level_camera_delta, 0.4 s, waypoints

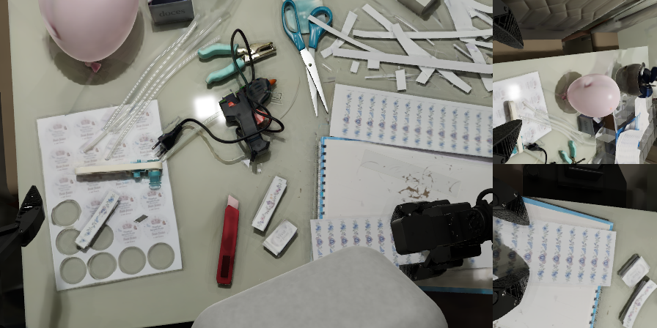R 249 1091 112, -35 94 -4, -16 -2 99, 63. L -341 909 184, 9 60 80, 99 0 -11, 92. Camera 1111, 0 98 22, 100 0 0

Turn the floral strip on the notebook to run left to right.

R504504492499491499501
